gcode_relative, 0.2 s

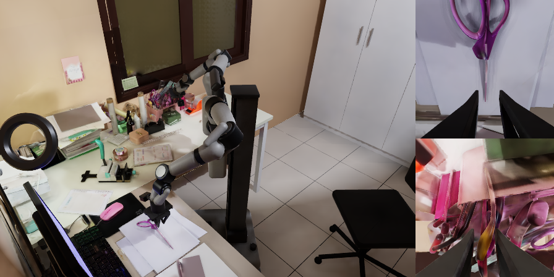R 284 -619 144, 26 -59 -76, 92 38 2, 25. L 293 442 95, 0 -1 -100, -76 -65 0, 24. Base. Camera 127 1309 1111, -3 -82 -56, -100 4 0

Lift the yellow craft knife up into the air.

T1 G91 G1 X0.0 Y0.0 Z0.0 A0.0 B0.0 C0.0 S21.2
T2 G91 G1 X0.0 Y0.0 Z0.0 A0.0 B0.0 C0.0 S26.1
